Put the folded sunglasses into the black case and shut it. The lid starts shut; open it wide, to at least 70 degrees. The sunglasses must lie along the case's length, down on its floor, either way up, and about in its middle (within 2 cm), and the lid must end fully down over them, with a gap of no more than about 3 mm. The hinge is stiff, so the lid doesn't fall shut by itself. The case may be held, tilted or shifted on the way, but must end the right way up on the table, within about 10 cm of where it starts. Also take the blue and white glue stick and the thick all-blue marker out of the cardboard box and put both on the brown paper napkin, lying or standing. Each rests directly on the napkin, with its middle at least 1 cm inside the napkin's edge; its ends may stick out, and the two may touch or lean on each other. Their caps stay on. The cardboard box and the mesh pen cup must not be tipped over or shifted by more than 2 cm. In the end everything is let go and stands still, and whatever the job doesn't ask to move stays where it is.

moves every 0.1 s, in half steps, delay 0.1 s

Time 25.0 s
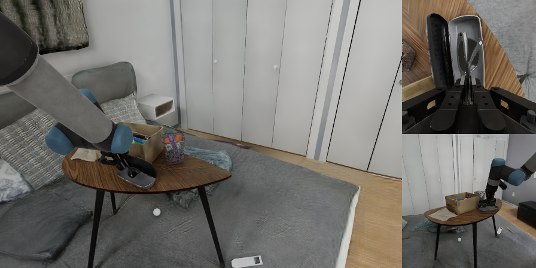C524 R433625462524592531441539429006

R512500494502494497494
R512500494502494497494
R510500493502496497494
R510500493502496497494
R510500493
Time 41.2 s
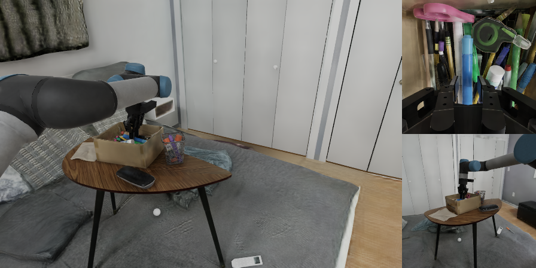C524 R428623520487599504469499405028

R499510502
R500510500
R500508500
R500506500
R500504500
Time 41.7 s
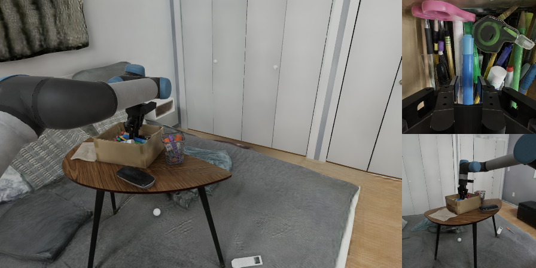C524 R428624520487599504469499405028

hold
R500502500500500500472
R500502500500500500472
R500500500500500500472
hold
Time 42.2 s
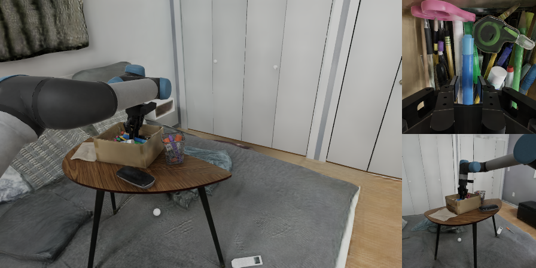C524 R428624520487599504469499405022

R498482499500500500484
R498466499502500501484
R472438497504500501484
R447414494506500502490
R413390492509500501490
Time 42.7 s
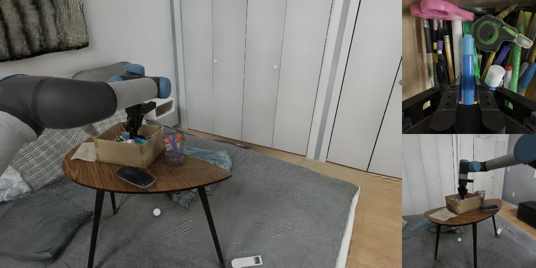C524 R427623520487599504469499405016

R384378486512500501490
R364374484512500501490
R392398487510500500490
R384398486510500500490
R390406485509500501490
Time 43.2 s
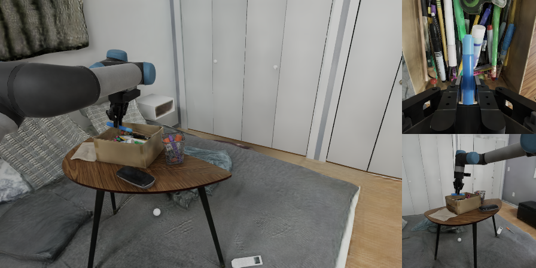C524 R411608518486599508469503405016

R389406487510500503490
R415424488509500501490
R441444493506500502490
R466460496
R484472498
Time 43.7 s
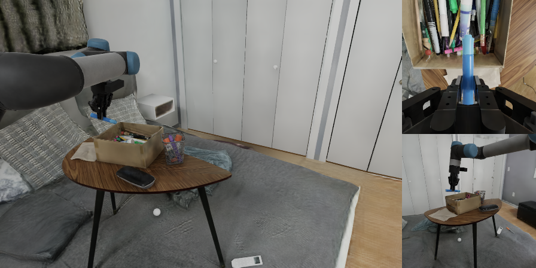C524 R397598516485598511469506405016

R494478498
R498478499
R498480499
R500484500
R500490500
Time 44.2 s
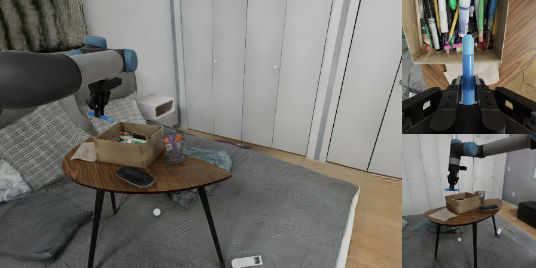C524 R395596516485598512469507405016

R502496501
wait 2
R500504500
R500506500
R500506500
R500506500
R500506500
R500506500
R500506500
R500506500
R500506500
R500504500
R500504500
hold
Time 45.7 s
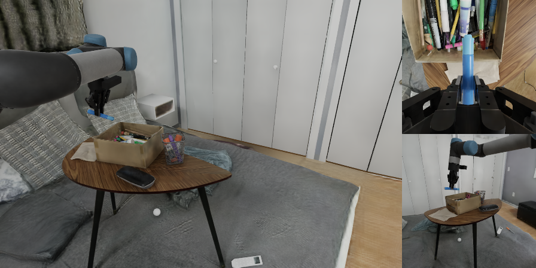C524 R395595516485598513469507405016

hold
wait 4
R491506499
R483512500
R473516500
R464520502
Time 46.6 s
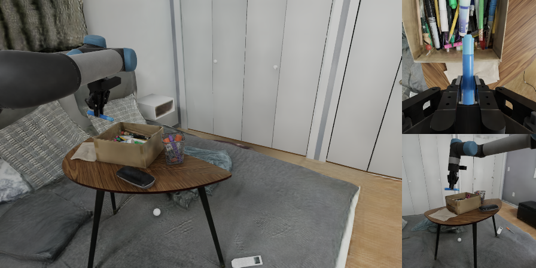C524 R395596516485598512469507405016

R460520501
R457520501500500497490
R454518502
R454518502498500496490
R453518501496500495490
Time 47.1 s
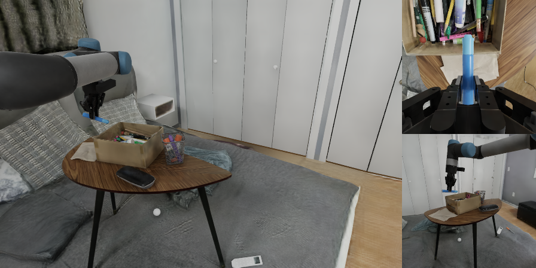C524 R389599516486598512469507405016

R454516502496500495490
R454516502496500495490
R456518500496502495490
R456520500
R457520499496500495490
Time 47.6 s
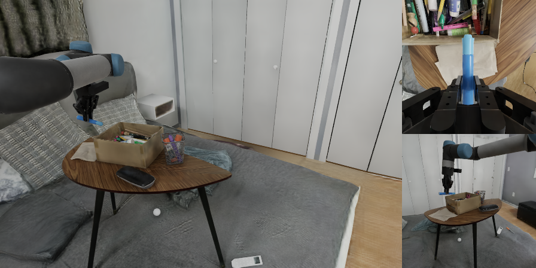C524 R382601516488599510469506405016

R458524500
R460526498496500495490
R462528498
R465532497496500495490
R468534497
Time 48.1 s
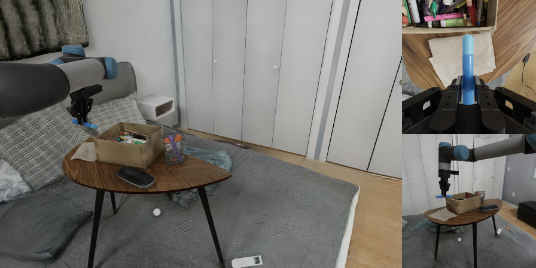C524 R376605516490599508469505405016

R471536496498500496490
R476538495498500496490
R479542495498500496490
R483544496496500495490
R486546495496500495490
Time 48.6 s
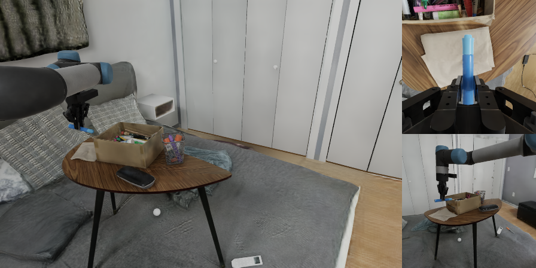C524 R372611515492600507469504405016

R489548495496500495490
R490550493496500495490
R493550493496500495490
R496550492496500495490
R497550493
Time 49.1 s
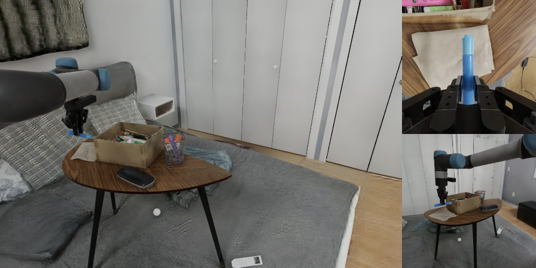C524 R370618514495600505469503405016

R499552494496500495490
R499552494
R501552496496500495490
R501550496
R501550496496500495490
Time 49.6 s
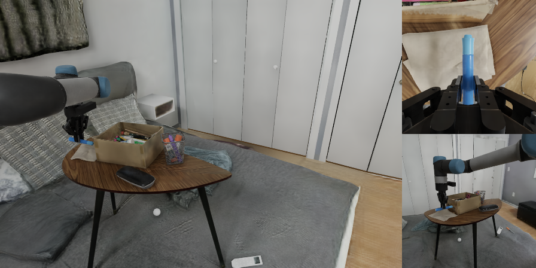C524 R370625514497600503469502405016

R501550496
R502552497496500495490
R502550497
R501550498
R501544498
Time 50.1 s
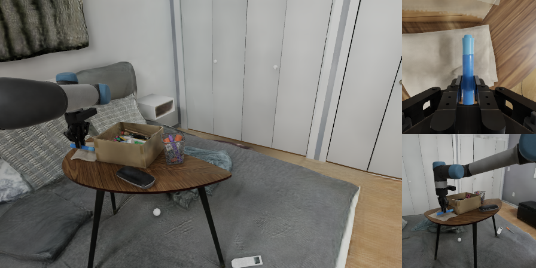C524 R371632513500600501470501405016

R498540499
R498532499
R498526499
R498518499
R500512500
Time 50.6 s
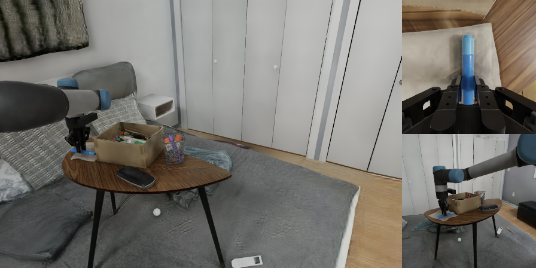C524 R371637513500600501470501405016

R500508500498500499514
R500506500498500499512
R501482498498500499512
R504456498500502500512
R522414493500502500509
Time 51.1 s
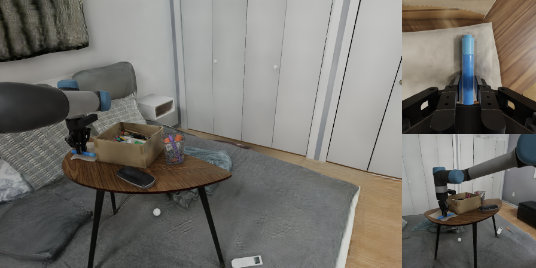C524 R371638513501600500470500405024

R539376491
R555344488
R549366490
R556356491
R556360491
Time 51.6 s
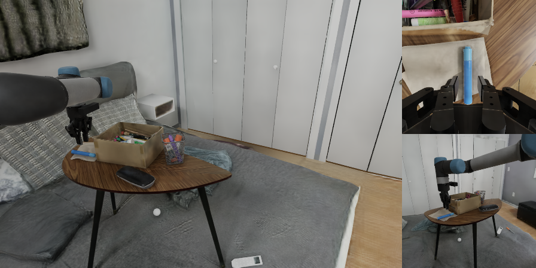C524 R375624511501600499469499405029

R559358490
R546386494
R533416494
R521444498
R513464499
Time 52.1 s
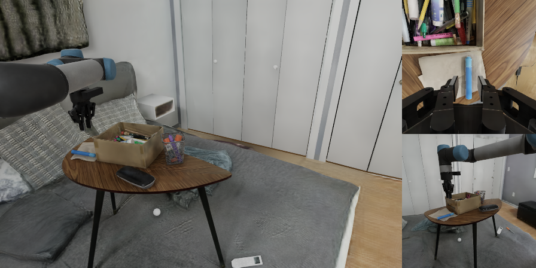C524 R382608510501600499469499405029

R509474501
R506478502
R506482502
R503486502
R502492501
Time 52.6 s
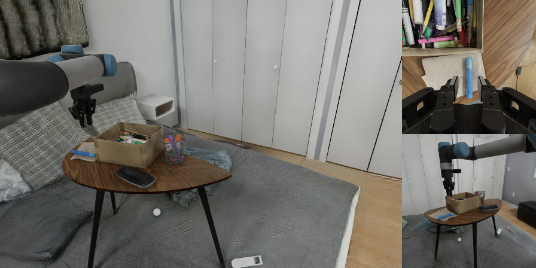C524 R383605510501600500469500405029

hold
hold
R498504499
R498506499
R498506499
R498506499
R498504499
R498504499
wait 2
R580526508500508500500
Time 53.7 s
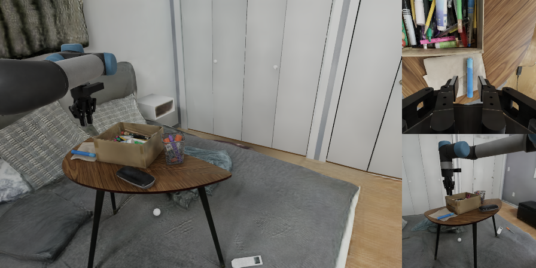C524 R384604510501600500469500405029

R732566516500522500500
R728564515500522500500
R694554511500518500500
R705558499499520502500
R647544497499514502500
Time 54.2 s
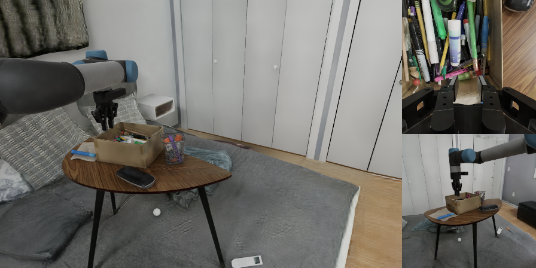C524 R407610512501600500461501408029

R608534496499512502500
R567524496499508502500
R534518497
R518514498
R510512500
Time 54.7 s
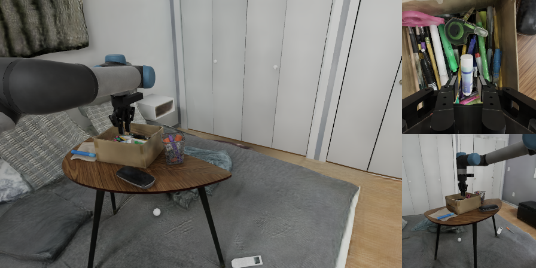C524 R422614511500600500456500410029

R506510499
R503508500
R500504500
hold
hold
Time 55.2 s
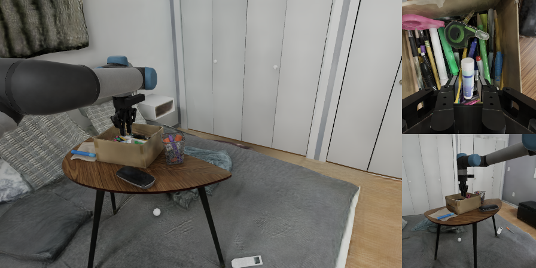C524 R423615511500600500456500410029

hold
hold
R497496500
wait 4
R501508498
R504518498
R505528496
R508534496
R508536496
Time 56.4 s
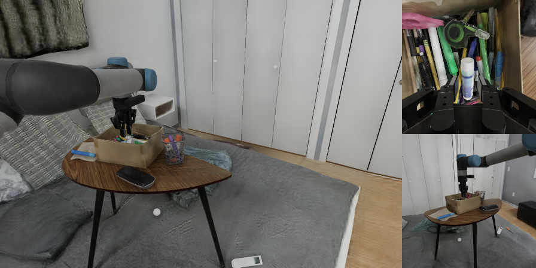C524 R423617511500600500456500410029

R508534496
R508532496
R507530497
R507528497
R507524497
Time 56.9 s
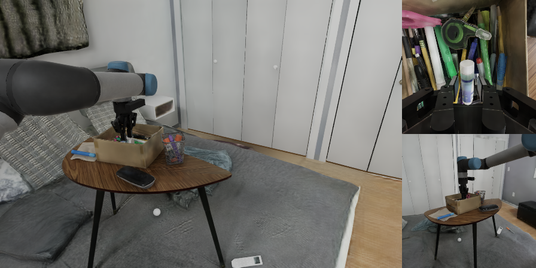C524 R423620511500600500456500410029

R507522497
R507520497
R507518497
R507516497
R507514497
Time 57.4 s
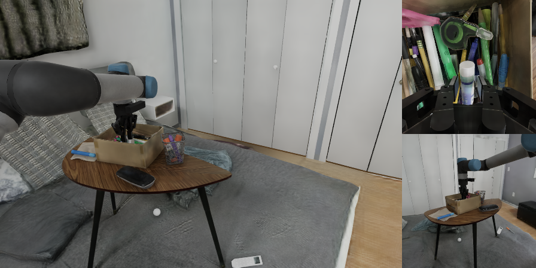C524 R423622511500600500456500410029

R505512496
R505510496
R504508498
R504506498500498500471
R503502500500498500471
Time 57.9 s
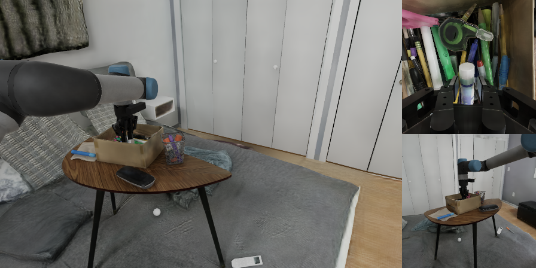C524 R423624511500600500456500410029

R502500501500498500471
hold
R499482502500500500482
R499466502500502500481
R492436501504512501481
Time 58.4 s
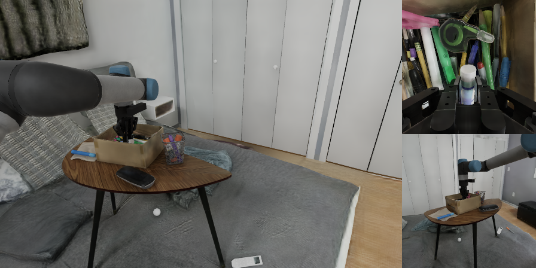C524 R424624510500600500457500410019

R485410504508522503490
R464380509511534505490
R442360513515544506490
R416354518517550507490
R396354522519554508490
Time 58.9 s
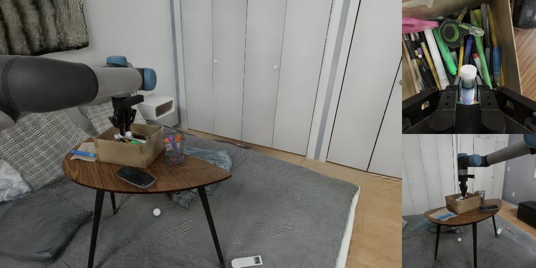C524 R421613511498600503446501416019

R411386518514542508490
R412400516513538507490
R415412516513534507490
R433430511509526504490
R451446510508518503490
